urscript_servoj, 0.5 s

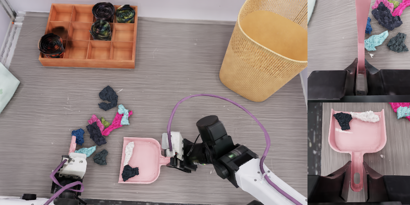R joints 32 69 29 -13 -43 -41, 166 -83 73, 0 81 -58, 100 -2 -2, 25. L joints -90 72 27 -64 -60 -90, 130 214 65, 87 16 -47, 0 -94 -33, 10. Camera 4 -33 863, 40 1 -92, 5 -100 2
servoj([0.5510, 1.1992, 0.5047, -0.2336, -0.7499, -0.7192]) # right
rq_move(182) # right
servoj([-1.5676, 1.2503, 0.4634, -1.1203, -1.0546, -1.5705]) # left
rq_move(227) # left

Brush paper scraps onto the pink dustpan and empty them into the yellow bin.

servoj([0.6192, 1.2270, 0.5696, -0.2838, -0.6380, -0.6894]) # right
rq_move(255) # right
servoj([-1.5742, 1.2664, 0.4215, -1.1530, -1.0768, -1.5813]) # left
rq_move(255) # left
